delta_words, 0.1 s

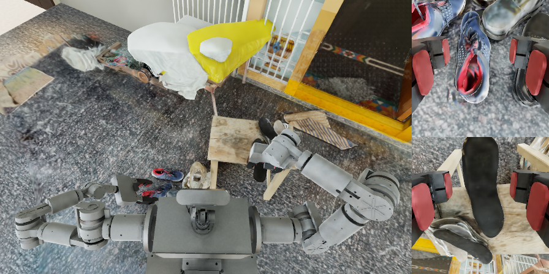R 303 1022 460, 6 97 22, -98 1 22, 106. L -336 1463 469, 53 82 22, 38 0 -92, 106. Camera 1586, 2 85 53, 100 -2 0

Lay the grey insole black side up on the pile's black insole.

R left 1 down 12 near 2 ccw 1 close 1 L right 0
